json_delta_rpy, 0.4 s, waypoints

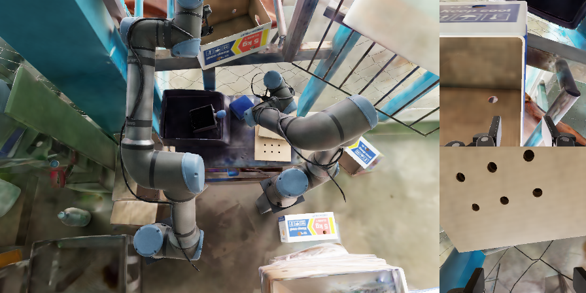R 470 -501 669, 20 -38 -90, 73 67 -12, 88. L 638 -129 1128, 42 -8 -90, 1 100 -9, 44. Camera -101 50 2031, 28 -11 -95, -36 -93 0

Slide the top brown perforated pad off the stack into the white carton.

{"right": {"position": {"x": -0.1, "y": 0.0, "z": 0.1}}, "left": {"position": {"x": -83.8, "y": 101.3, "z": -53.3}, "rotation": {"roll": -19.2, "pitch": 0.6, "yaw": 16.2}}}
